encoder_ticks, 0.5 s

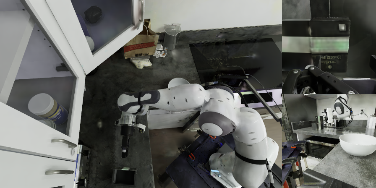R joints 5 42 20 -98 57 88 -49, 396 436 160, -72 68 -12, -8 8 99, 88. Camera 291 417 1031, 35 -30 -89, -64 -77 0
2105,2530,2280,932,2699,3047,1492,88

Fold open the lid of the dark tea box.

done
